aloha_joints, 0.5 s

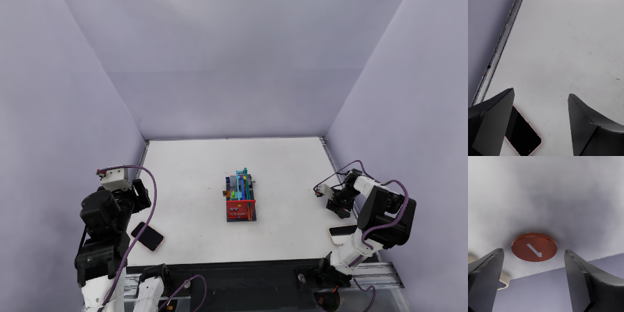R joints -28 107 65 -49 0 -89, 266 -488 18, 0 0 -100, 87 -48 0, 64. L joints 12 42 62 -42 1 0, 239 358 324, 91 20 -37, 21 -98 0, 60. Camera -55 41 878, 62 -2 -79, -4 -100 0
[0.212, 0.726, 1.080, -0.741, 0.011, -0.002, 0.63, -0.495, 1.870, 1.140, -0.848, 0.009, -1.555, 0.68]

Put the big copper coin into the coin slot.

[0.212, 0.726, 1.080, -0.741, 0.011, -0.002, 0.63, -0.497, 1.884, 1.122, -0.816, 0.004, -1.557, 0.68]
